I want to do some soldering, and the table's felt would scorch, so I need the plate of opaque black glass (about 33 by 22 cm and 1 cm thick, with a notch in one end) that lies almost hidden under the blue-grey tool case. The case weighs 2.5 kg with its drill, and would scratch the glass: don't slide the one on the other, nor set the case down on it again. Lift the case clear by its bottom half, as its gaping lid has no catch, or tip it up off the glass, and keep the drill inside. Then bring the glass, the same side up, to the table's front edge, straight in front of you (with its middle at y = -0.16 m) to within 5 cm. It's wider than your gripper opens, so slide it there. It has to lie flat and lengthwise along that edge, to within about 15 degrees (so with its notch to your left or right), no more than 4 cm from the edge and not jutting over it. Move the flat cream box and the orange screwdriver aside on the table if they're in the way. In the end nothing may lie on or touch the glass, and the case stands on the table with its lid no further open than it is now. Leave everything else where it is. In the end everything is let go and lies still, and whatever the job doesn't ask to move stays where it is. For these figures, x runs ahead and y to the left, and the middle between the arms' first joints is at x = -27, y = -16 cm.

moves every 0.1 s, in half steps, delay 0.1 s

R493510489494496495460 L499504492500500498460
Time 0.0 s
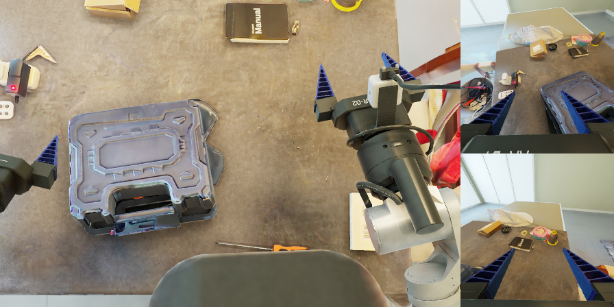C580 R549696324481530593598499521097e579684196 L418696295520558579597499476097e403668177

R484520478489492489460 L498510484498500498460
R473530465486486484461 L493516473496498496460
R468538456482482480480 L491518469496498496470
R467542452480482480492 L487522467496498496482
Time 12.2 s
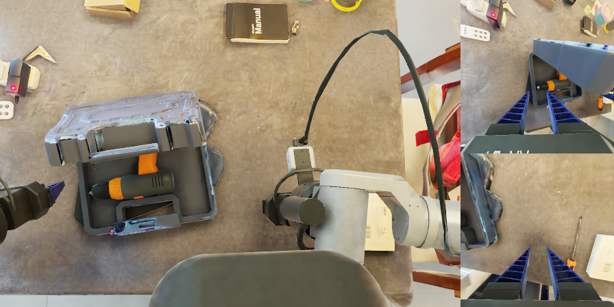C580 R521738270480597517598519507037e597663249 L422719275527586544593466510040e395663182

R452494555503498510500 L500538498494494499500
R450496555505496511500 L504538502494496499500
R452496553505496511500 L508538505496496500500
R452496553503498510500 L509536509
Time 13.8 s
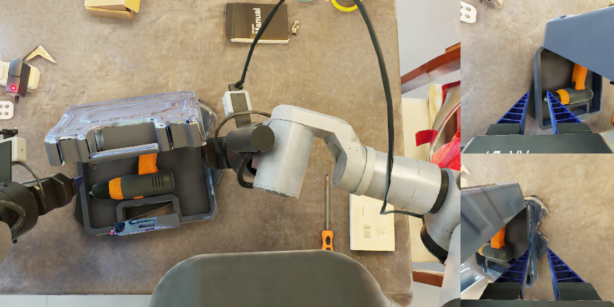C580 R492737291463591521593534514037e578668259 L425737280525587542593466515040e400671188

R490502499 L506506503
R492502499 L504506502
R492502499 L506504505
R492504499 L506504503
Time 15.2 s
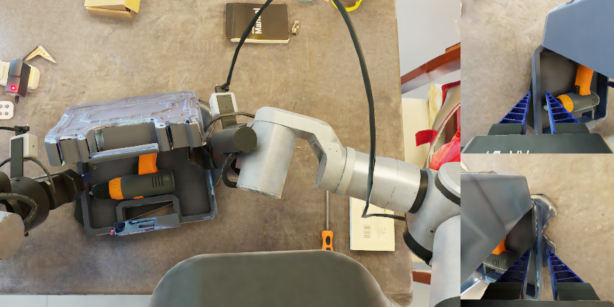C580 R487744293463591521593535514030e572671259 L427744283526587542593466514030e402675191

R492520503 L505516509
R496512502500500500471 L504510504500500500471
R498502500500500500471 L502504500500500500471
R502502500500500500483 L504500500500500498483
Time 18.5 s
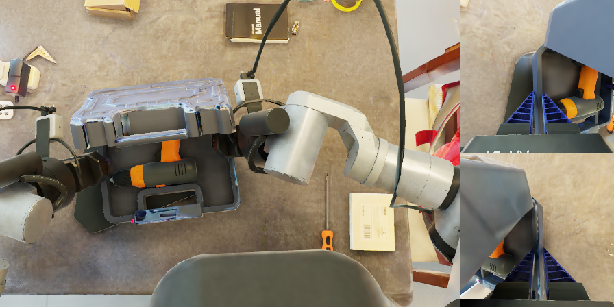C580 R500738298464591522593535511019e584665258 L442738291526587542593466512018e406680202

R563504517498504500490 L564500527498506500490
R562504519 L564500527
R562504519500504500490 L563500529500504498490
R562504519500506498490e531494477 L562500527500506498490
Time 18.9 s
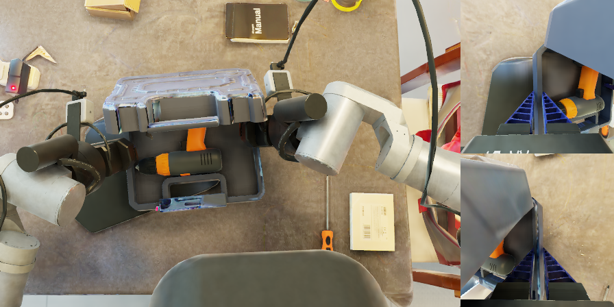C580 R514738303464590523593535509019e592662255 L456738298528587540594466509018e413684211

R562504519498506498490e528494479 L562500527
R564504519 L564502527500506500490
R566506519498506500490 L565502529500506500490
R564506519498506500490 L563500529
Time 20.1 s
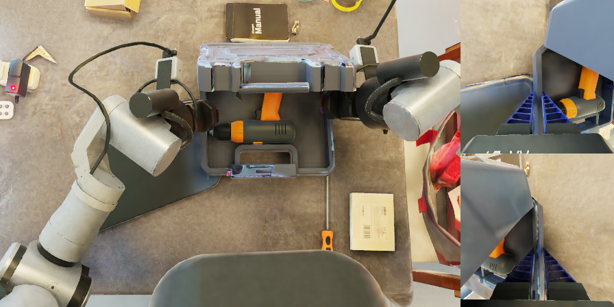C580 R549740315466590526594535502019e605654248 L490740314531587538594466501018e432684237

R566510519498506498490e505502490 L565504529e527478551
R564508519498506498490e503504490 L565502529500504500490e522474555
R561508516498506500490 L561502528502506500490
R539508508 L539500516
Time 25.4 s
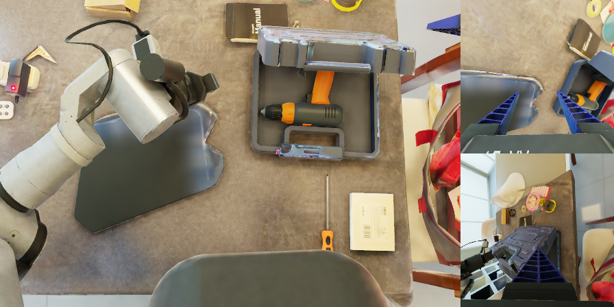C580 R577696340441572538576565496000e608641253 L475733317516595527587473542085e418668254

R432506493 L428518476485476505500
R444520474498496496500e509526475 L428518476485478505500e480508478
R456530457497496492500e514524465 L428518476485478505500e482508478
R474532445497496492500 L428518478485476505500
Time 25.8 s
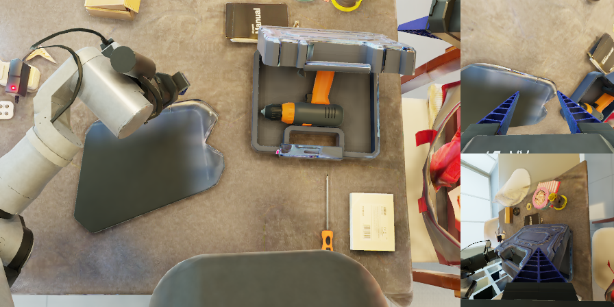C580 R567699335443574537578562496000e610643248 L463735315511597522580478556085e413668251

R489534436497494490500 L426518476485476505500
R497542433493496487500 L426518476485476505500
R497544435493496487500 L426518474483476504500
R496548437491494487500 L428516476483476504500
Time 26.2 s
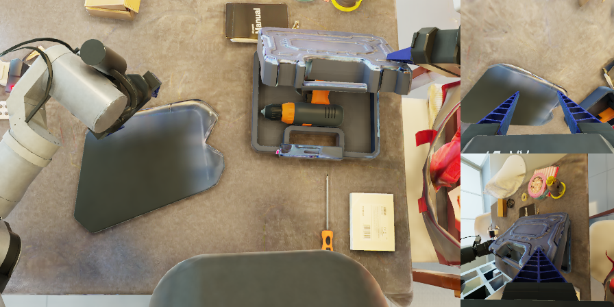C580 R566704325448578534582557496000e614643241 L452736312507598516572484568085e410667249

R496552437492494485500 L428516476485476505500
R498556441492496485500 L428518474485478505500
R497554447492496485500 L430518475485478505500
R498538466493496489500 L452514479487484505500
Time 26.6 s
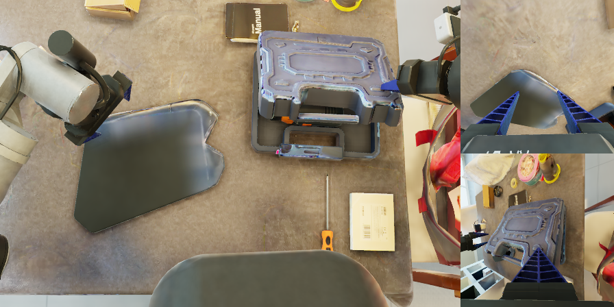C580 R565713315456585529588548495000e616642237 L439738310503599510561490579085e407666247

R497532474495496491500 L460512480490488503500
R499536474495498491500 L462510480490488503500
R497536474495498493500 L458510482490486503500
R498530478494498495500 L466512482492488503500
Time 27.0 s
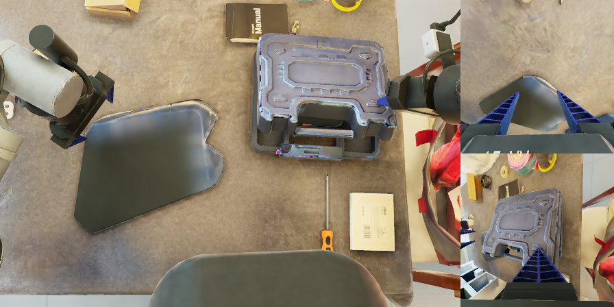C580 R565719311460588526590542496000e616643236 L433739309502600505555495583085e405664247

R500522484496498496500 L474510483494492503500e486488499
R499518486 L478510482494494501500e486486499
R497518486496498496500 L477508486494496501500
R499518486496498496500 L479508486494494503500
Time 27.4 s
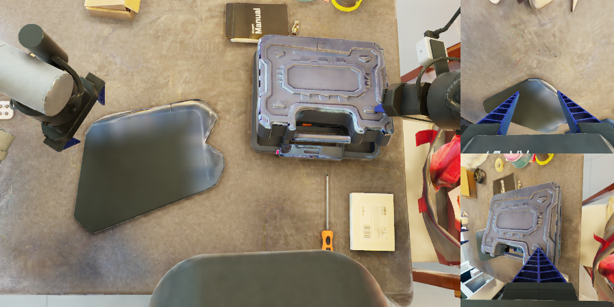C580 R565722309462589525592540496000e616644236 L430739308501600503552496586085e403663247

R497516488 L481508486494494503500
R499514490496500498500 L481508486494496501500
R499516488 L481508486494496501500
R499516488496498498500 L481506488496494502500
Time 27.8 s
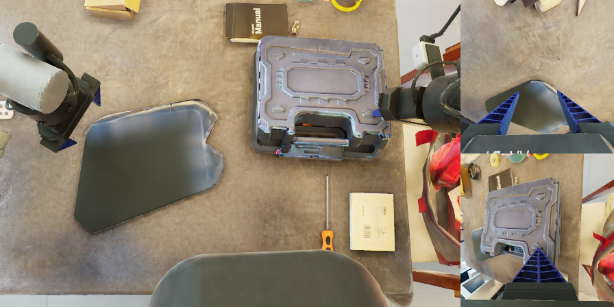C580 R565724308463590524592539495000e616644237 L428740307501600502550498587085e403662247

R501512490 L485506486496496502500
R501508492 L487508487496496502500
R500506496 L492508485e494492501
R500506496 L492508485e494492501
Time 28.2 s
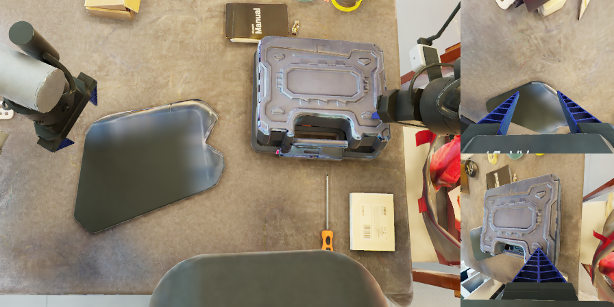C580 R565724307464590523592538496000e616645237 L427740307501600502548498587085e402662247

R500506496 L491506489
R500504496 L493506489
R500504498 L493506491
R500502498 L495504493
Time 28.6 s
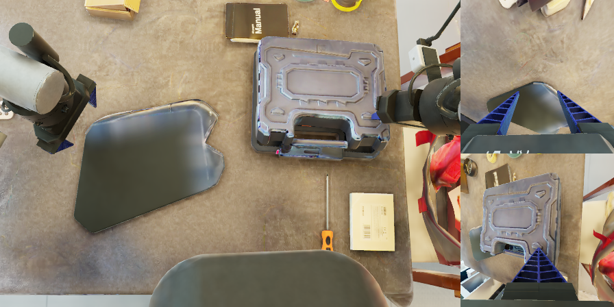C580 R565725307464591522592538496000e615645237 L426740306500600501548499588085e402661247

L496502496
hold
hold
hold
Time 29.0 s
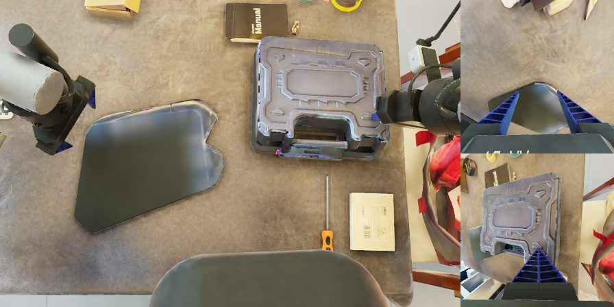C580 R564724306464591522592538495000e616644237 L426740306500600500548499588085e402661247

hold
R491476493
R481454488
R463448486504490496500
R451454485505482494500
R443470486505472492500
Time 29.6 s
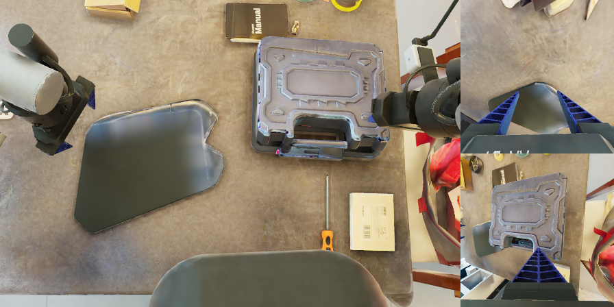C580 R557716303465592520594535504000e615642239 L426740306500600500548499588085e402661247

R443488488505466488500
R439496486505464488500
R439496488507464491500
R441498488507464491500
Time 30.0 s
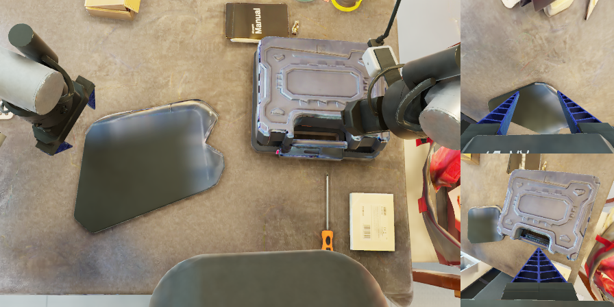C580 R546715300468594516592526529000e611644246 L426740306500600500548499588085e402661247

R443500488505466488500
R441498488505466488500
R441498488505464490500
R443498488505464490500
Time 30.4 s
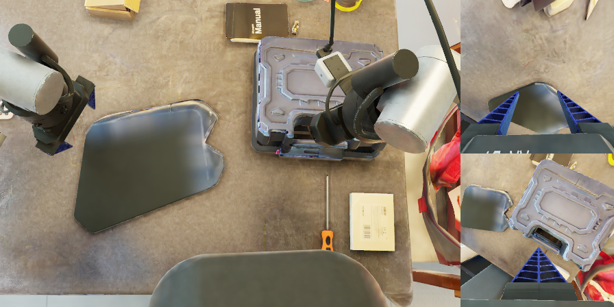C580 R536715298472595512585519549000e604647254 L426740306500600500548499588085e402661247

R443498488507464489500
R443498488507464489500
R441500486505464488500
R443500488505466488500
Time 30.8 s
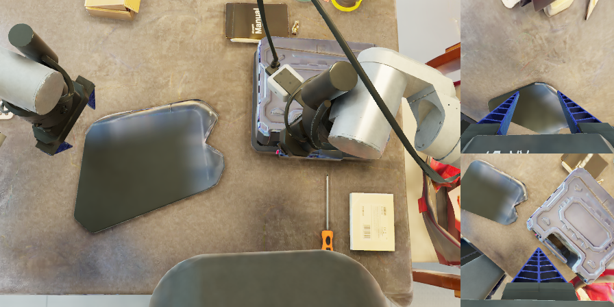C580 R524715295478597510570509570000e594649262 L426740306500600500548499588085e402661247

R445500490505466488500
R444506494505466488500
R446512496505466488500
R448524501505466488500
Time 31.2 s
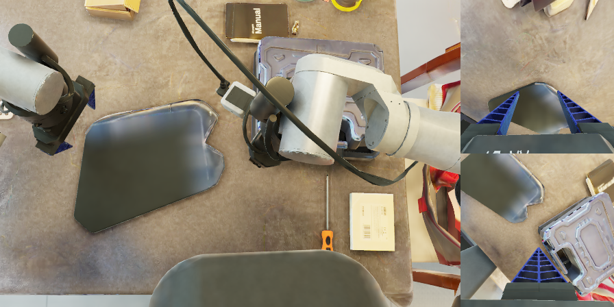C580 R511717293484598508548500588000e580651270 L426740306500600500548499588085e402661247

R449532507505466488500
R455542511505470490500
R460548516505474490500e446500517
R466552519503478490500e446500513
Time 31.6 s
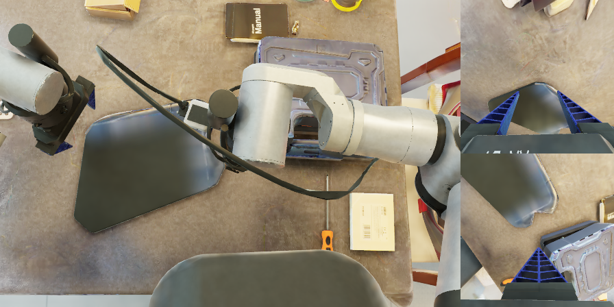C580 R503725295489599509530495595000e570652273 L426740306500600500548499588085e402661247

R470548521503480492500
R482532514502488496500
R485526510502490496500
R483526512502488496500
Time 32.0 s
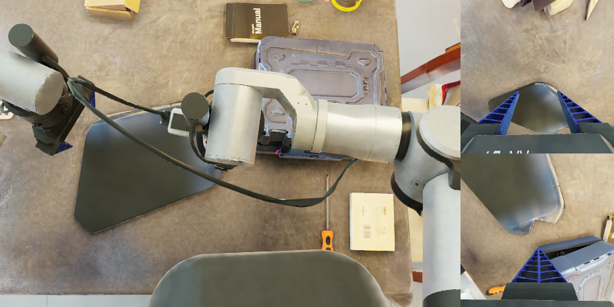C580 R498732298492599510518492598000e562653275 L426740306500600500548499588085e402661247

R483526510502490496500
R487520511502492496500
R489512507500494498500
R493510507500496498500
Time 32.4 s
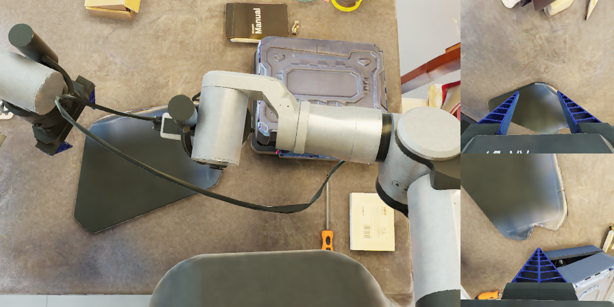C580 R495737299493599510511491599000e557654274 L426740306500600500548499588085e402661247

R493512505502496498500
R490512503502494498500
R491512505
R491510507500496500500
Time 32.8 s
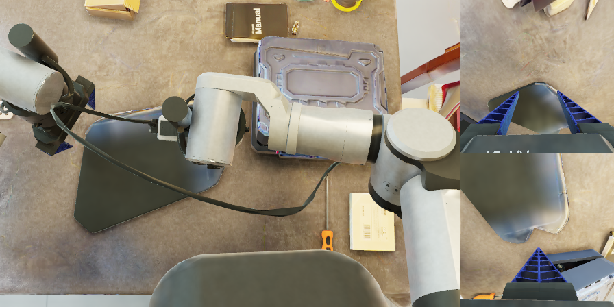C580 R494739300494599510508490599000e554655274 L426740306500600500548499588085e402661247

R493508505
R496504504
hold
hold
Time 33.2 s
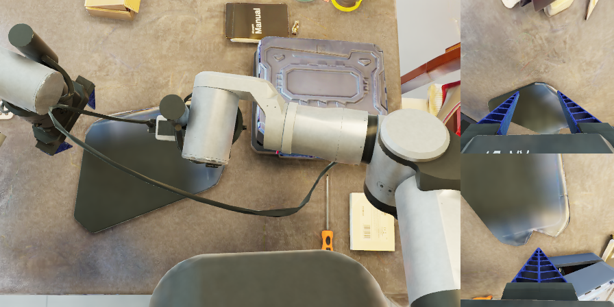C580 R493740301494599510507490599000e553655274 L426740306500600500548499588085e402661247

hold
R494514501 L502516500500502500500
R490528501 L504530498
R492538499 L506540497
R496544500 L504544496
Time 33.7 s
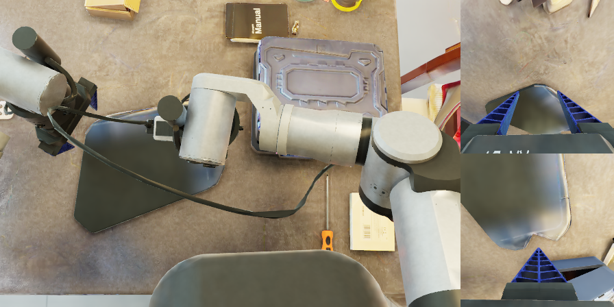C580 R491746301494599511507490599000e551657273 L427746306500600501549499587085e403663247

R500536500 L502536496
R502526500 L502526496
R498512500 L504512496
R492506497 L509506493
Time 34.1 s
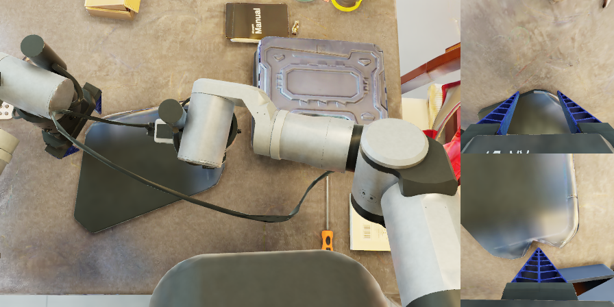C580 R491750301494599510507490599000e549659272 L427750305500600500549500587085e405665247

R497502490 L511502489500504500500
R504500482 L509502487
R512500465 L510500479500508500500
R513502453 L513500473500510502500
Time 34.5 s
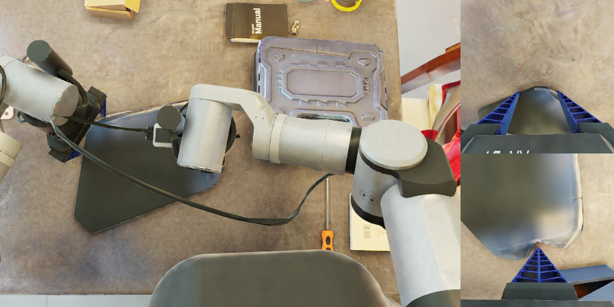C580 R491750298494599511507490599000e551659271 L429750303500600501551499586085e404665245

R516502443 L521502468498510502500
R519502438 L526502462498512500500
R521502436 L528502463500512498500
R523502436498500498500 L530502463500512500500
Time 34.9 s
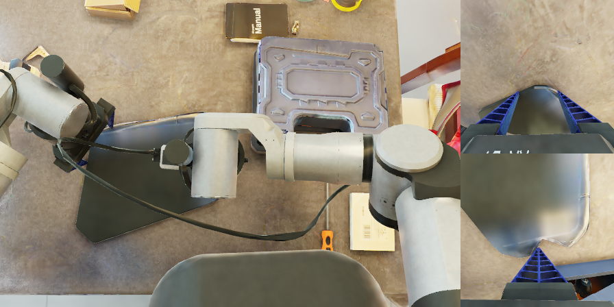C580 R495750286494599511507489599000e557662270 L433750297500600501557499582086e403666242

R527502438498502498500 L534502465498512500500
R526502440498502500500 L536502467498514500500
R530502443496502500500 L541502470500512500500
R532500443496504500500 L545502469500512498500
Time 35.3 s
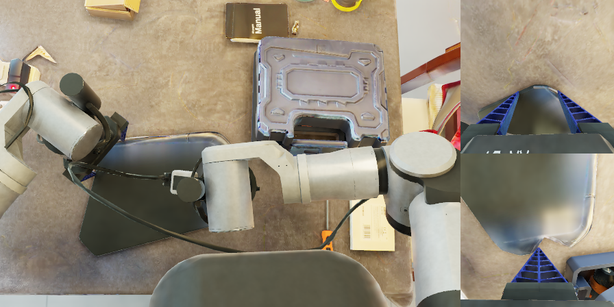C580 R501750275495599510509490599000e563664267 L439750291499600501564500577086e403668240

R536500445496506500500 L551502469498512498500
R538500446496504500500 L551500471498512500500
R541502450496506500500 L557500474500512498500
R543502450496508500500 L559500478500512498500
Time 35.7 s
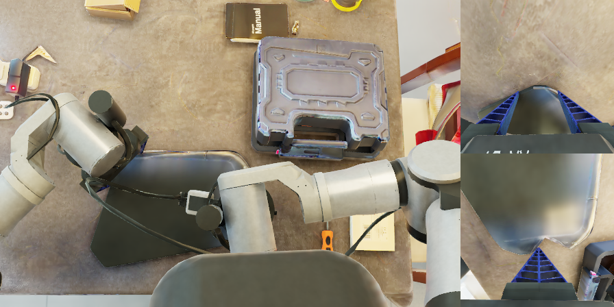C580 R509750265496600508514492599000e570665265 L449751286499600500569500572086e405670240

R547500455494508497500 L561500478500512498500
R549500457494508497500 L564498481500510498500
R548500465494510497500 L562498482500508498500
R544502468494510499500 L556498486500508498500
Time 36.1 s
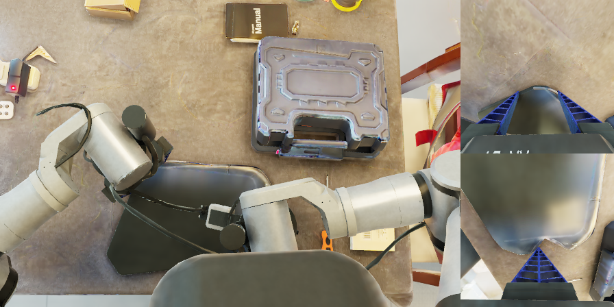C580 R518750257498600505521496598000e577666261 L460751282500600500574500567086e410673241

R535500477496508500500 L541498488
R528500483496506500500 L533498491
R522500486496506500500 L531498493
R519500488496506500500 L529498493500504500500e510494517
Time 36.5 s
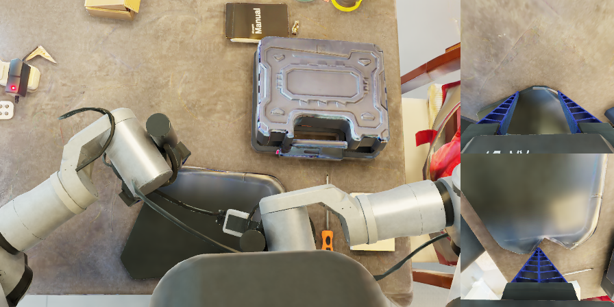C580 R525750254499600502526498597000e583665259 L467751280500600500575500566086e414674243

R515500490498506500500 L523500494e506490519
R513500493 L518500498
R509500495 L512500497
R506500497498502500500 L515500495
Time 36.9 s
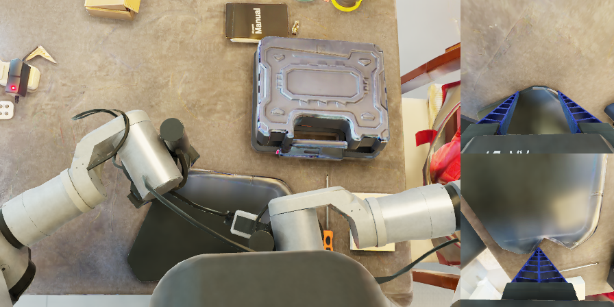C580 R528750252500600501528499596000e586664258 L470751279499600500576501565086e416674245

R509500495 L514498497
R509500495498504500500 L517498496
R509500495 L516498498e501492512
R504500496 L512500497e499488514
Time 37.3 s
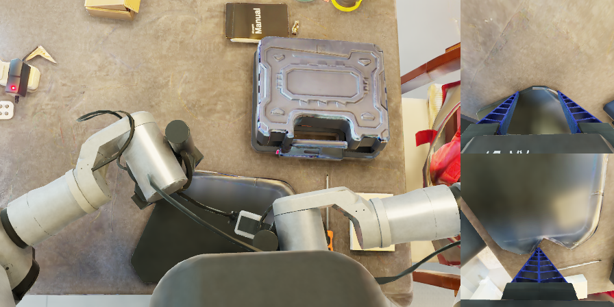C580 R529751251500600500530500596000e587664257 L472751278499600500576501565086e416674246

R502498498 L508500499
hold
hold
hold
